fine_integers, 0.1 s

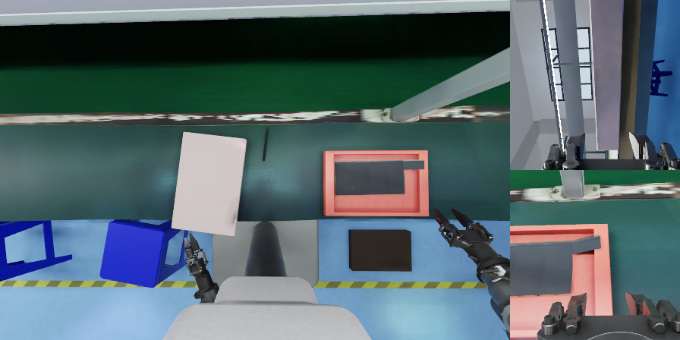R 190 -509 120, 58 0 -82, -1 -100 0, 48. L 91 252 17, 94 34 1, 1 0 -100, 55. Camera 296 0 849, 2 4 -100, -1 -100 -4
19016,-50939,12037,29936,-106,9524,4823,9102,25227,1714,-13466,9438,-9542,5466

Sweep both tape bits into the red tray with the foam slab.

18722,-50884,11948,30006,-159,9416,4902,9041,25120,1710,-13489,9467,-9570,5509
